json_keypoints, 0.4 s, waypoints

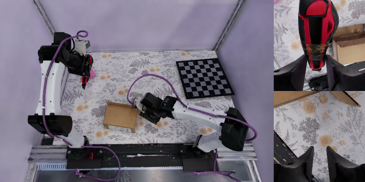R 159 -58 107, 22 32 -92, 89 -45 6, 25. L 321 275 304, 45 -24 -86, -31 -95 10, 33. Camera -169 14 958, 51 1 -86, 0 -100 -1
{"right": {"points": [132.1, -95.9, 217.5, 138.3, -47.6, 105.5, 178.8, -67.9, 108.2]}, "left": {"points": [266.3, 304.3, 407.0, 312.6, 250.6, 306.7, 328.8, 300.2, 301.4]}}

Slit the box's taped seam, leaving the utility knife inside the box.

{"right": {"points": [138.8, -86.3, 238.5, 154.5, -20.2, 137.0, 182.7, -55.4, 128.8]}, "left": {"points": [226.4, 353.1, 414.0, 294.4, 305.1, 324.9, 307.4, 345.9, 323.2]}}
